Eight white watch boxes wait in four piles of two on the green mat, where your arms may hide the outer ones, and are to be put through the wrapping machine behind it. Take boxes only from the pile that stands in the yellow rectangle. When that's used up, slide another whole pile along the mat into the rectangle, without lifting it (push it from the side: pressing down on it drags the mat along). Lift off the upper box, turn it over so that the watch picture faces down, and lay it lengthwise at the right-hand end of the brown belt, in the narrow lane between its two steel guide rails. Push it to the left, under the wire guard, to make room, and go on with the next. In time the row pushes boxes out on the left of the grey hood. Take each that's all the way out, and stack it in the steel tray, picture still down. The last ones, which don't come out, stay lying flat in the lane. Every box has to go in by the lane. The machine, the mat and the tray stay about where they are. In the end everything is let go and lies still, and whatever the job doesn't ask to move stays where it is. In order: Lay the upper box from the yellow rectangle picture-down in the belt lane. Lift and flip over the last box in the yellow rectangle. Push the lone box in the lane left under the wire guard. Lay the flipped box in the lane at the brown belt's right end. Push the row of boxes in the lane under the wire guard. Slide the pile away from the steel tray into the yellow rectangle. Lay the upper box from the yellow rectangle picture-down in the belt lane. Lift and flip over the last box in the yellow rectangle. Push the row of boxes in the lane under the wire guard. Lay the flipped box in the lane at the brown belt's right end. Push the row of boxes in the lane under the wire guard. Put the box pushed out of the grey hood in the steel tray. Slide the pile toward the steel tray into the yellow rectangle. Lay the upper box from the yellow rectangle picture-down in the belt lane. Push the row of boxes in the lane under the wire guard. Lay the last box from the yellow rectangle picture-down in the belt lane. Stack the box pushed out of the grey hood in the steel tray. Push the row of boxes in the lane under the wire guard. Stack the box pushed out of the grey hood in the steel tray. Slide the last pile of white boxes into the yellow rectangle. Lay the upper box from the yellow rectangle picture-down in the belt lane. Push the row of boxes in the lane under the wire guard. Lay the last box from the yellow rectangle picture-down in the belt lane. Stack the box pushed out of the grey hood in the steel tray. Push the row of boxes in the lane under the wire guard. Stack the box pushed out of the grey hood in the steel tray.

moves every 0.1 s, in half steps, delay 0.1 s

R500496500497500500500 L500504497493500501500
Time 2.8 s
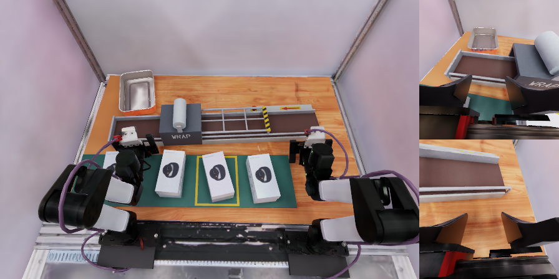C560 R590705364516539591598480492086 L430691368486510598599496515086

R500494500494500499500 L500510497487500503500
R499484498490500500500 L500504487478500502500
R498466501490500500500 L502496483474502503500
R497442505490498503500 L508480475467504504500
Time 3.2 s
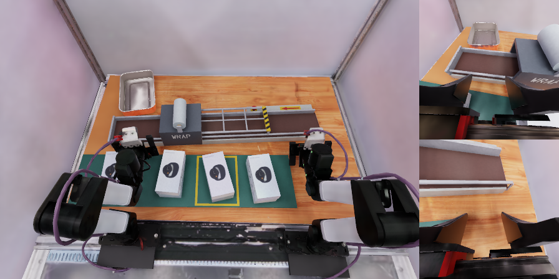C560 R590707362516545588598479493086 L430693366486516598599498515086

R497430505489498506500 L515472467460506504500
R496426498483498508500 L525468457450510505500
R495426491479498512500 L534470447443514505500
R496424485476500514500 L539472440437516505500
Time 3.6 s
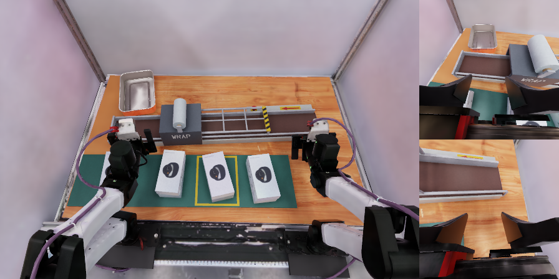C560 R589696364514547587598480495086 L432681364488523597599499512086

R499420480477500516500 L541472433435516506500
R497420477475500517500 L544476431435516506500
R497420474475500517500 L547476431438516503500
R497420474475500517500 L553484435438516503500
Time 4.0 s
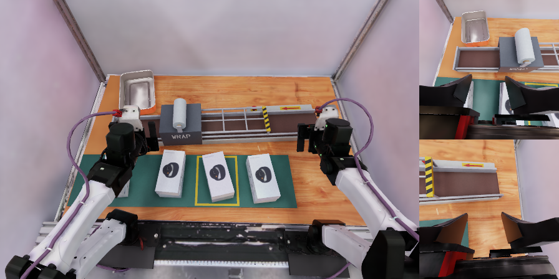C560 R589683363511555583599485497086 L440671358497545589600502503086

R496420473477500519500 L557490436438514503500
R495420471477500519500 L564494436440516505500
R494424474477500519500 L563490439444516504500
R494452477479500515500 L542494450458510503500
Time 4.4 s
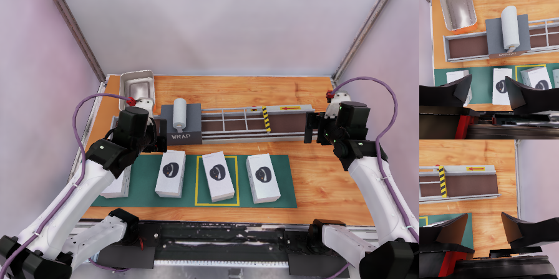C560 R589669362506562578600491499086 L450668352504567574600503492086

R496460480480502514500 L536492458464508500500
R498466481483502511500 L534490465470508501500
R498454488488502510500 L541480472473510499500
R501454494495502509500 L536480478480510498500
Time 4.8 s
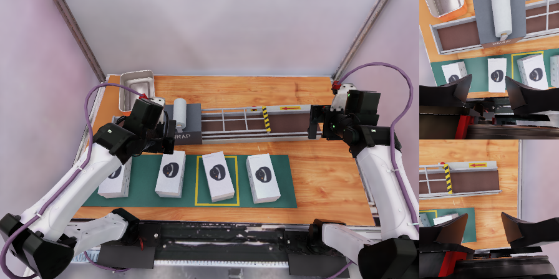C560 R589663360503569572600496500086 L456668348505579561599504487086

R500460497498502507500 L527482483485506497500
R502468499499502506500 L521484488490506498500
R501468504501504504500 L522482492493504498500
R502464509504504505500 L522482495495506497500
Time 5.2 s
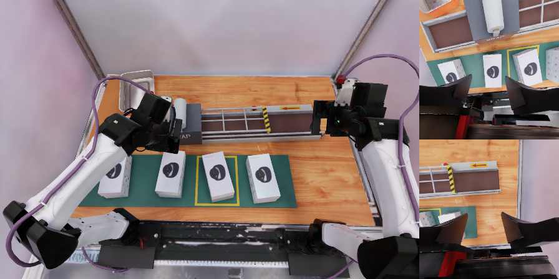C560 R589659359502571571600498500086 L460667346507584555599503484086

R503462510504504505500 L522480498496504498500
R505462509505504503500 L520480499497504497500
R505466509505504503500 L520480499
R504472505505502503500 L514482499
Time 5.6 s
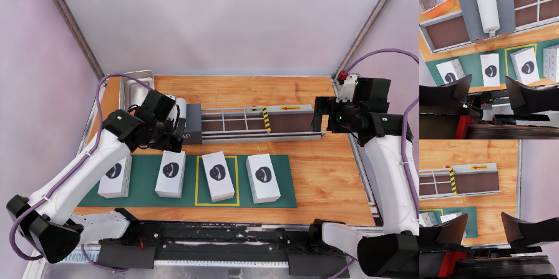C560 R589656360502571571600498500086 L462666346508585553598502482086

R504476505504502505500 L510484497
R502478506504502505500 L509486498
R502478506505502503500 L509486498
R501480507505502503500 L509486498
